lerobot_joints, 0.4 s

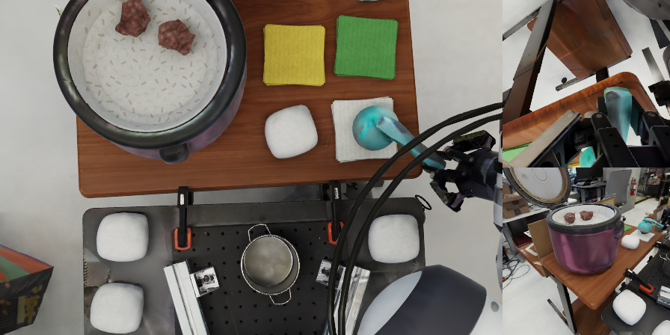R joints -27 30 -17 -126 54 134 -148, 404 -285 31, 23 41 -88, -87 49 0, 25. Camera 328 50 1003, 7 -2 -100, 0 -100 2
{"j1.pos": -27.2, "j2.pos": 29.8, "j3.pos": -17.0, "j4.pos": -126.4, "j5.pos": 53.6, "j6.pos": 133.6, "j7.pos": -148.4, "grip.pos": 29}

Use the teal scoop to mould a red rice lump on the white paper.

{"j1.pos": -25.3, "j2.pos": 13.2, "j3.pos": -20.8, "j4.pos": -131.8, "j5.pos": 42.8, "j6.pos": 126.9, "j7.pos": -137.6, "grip.pos": 0}
